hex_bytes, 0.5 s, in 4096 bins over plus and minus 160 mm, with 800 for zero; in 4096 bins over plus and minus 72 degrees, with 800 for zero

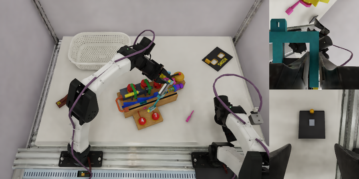R 457 905 310, 73 68 5, 6 0 -100, 90. L 142 735 474, 72 69 -2, 56 -57 60, 18. Camera 958, -1 86 50, 100 1 0

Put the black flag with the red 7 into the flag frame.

7D479892982D7FE807000800800800800800800F44
